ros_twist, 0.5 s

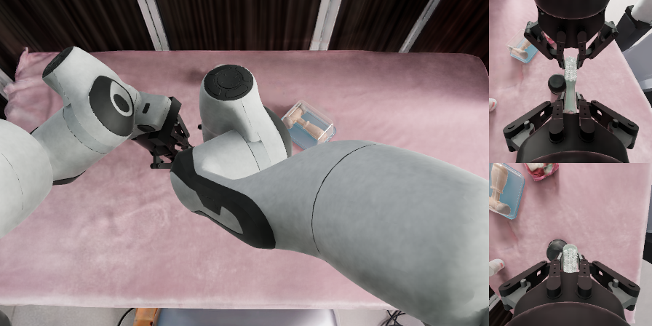R 522 11 137, 2 8 -100, -97 26 0, 30. L 547 97 142, -14 -48 -86, -96 26 0, 23. Camera 224 -40 862, 39 1 -92, -3 -100 -2

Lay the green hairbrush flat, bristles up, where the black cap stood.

right_twist: {linear: {x: -0.002, y: 0.000, z: 0.000}, angular: {x: 0.00, y: 0.00, z: 0.01}}
right_gripper: {position: 0.052}
left_twist: {linear: {x: 0.001, y: 0.001, z: 0.001}, angular: {x: 0.00, y: 0.01, z: 0.00}}
left_gripper: {position: 0.000}
